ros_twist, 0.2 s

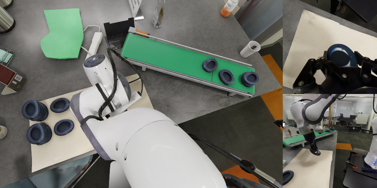R 435 239 103, -27 -19 -94, -63 77 2, 77. Camera 291 202 818, 32 -9 -94, -1 -100 9

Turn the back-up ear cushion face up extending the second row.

twist: {linear: {x: -0.013, y: 0.100, z: 0.000}, angular: {x: 0.39, y: -0.31, z: 0.54}}
gripper: {position: 0.037}
